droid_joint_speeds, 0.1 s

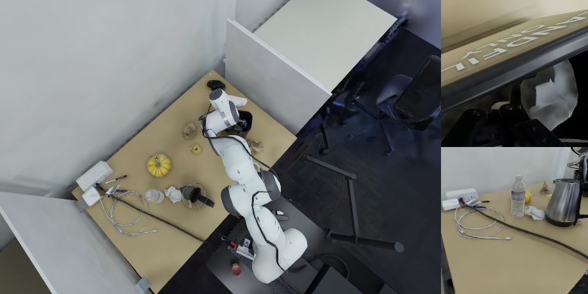R joints -11 41 -25 -83 -4 111 -136, 538 -403 90, -33 -21 -92, -90 -22 38, 65. Camera 273 49 1300, 21 -22 -95, -75 -66 -1

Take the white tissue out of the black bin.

[-0.02, 0.02, 0.02, -0.04, -0.01, 0.07, 0.02, 0.25]
